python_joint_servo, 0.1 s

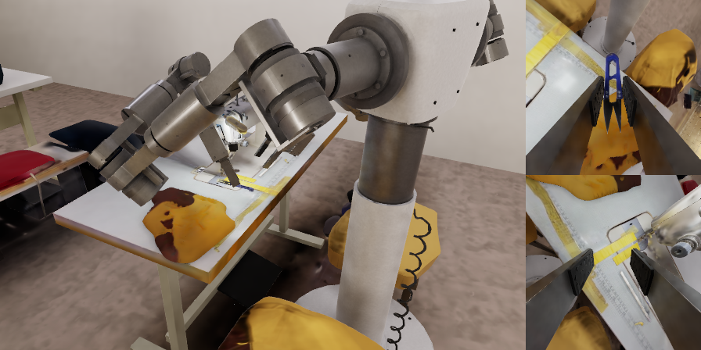R joints 149 -100 -146 -96 35 100 -5, 376 84 102, 39 39 -83, 92 -22 33, 46. L joints -133 -66 151 -114 -79 103 42, 321 246 113, -40 -20 -89, -80 55 23, 22. Camera -407 830 655, 63 -60 -49, -69 -73 1
right.servo_j([2.604, -1.752, -2.545, -1.682, 0.615, 1.742, -0.091])
right.gripper.move(0.046)
left.servo_j([-2.314, -1.154, 2.641, -1.984, -1.370, 1.803, 0.735])
left.gripper.move(0.022)

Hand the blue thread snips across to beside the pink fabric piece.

right.servo_j([2.614, -1.766, -2.587, -1.691, 0.636, 1.651, 0.113])
left.gripper.move(0.000)
